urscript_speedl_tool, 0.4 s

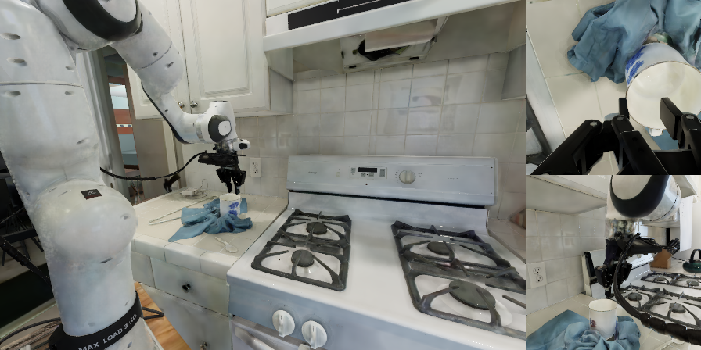R -129 251 834, 5 99 16, -85 -4 52, 32. Camera 396, -1 22 97, 100 4 0

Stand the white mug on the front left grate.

speedl(in_tool([-0.015, -0.017, 0.005, -0.03, -0.03, 0.08]), a=5)
rq_move(160)
